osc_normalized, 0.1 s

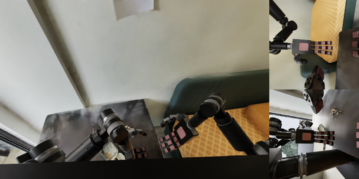R 404 -184 219, 64 60 -48, -72 25 -65, 117, tips -38 84 167, 71 208 224, 68 235 199, 66 254 167. L 359 -81 208, 85 -23 -47, 52 54 66, 117, tips -34 -91 164, 58 -217 210, 51 -241 183, 49 -259 151. Base. Camera 104 1 924, 69 -3 -73, -3 -100 1

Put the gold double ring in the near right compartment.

[0.032, 0.023, -0.004, 0.000, -0.009, -0.008, -1.00, 0.000, 0.000, 0.000, 0.000, 0.000, 0.000, 0.000, 0.000, 0.000, 0.000, 0.000, 0.000, 0.024, 0.008, -0.006, -0.004, 0.007, 0.002, -0.93, 0.000, 0.000, 0.000, 0.000, 0.000, 0.000, 0.000, 0.000, 0.000, 0.000, 0.000, 0.000, 0.000, 0.000, 0.000]
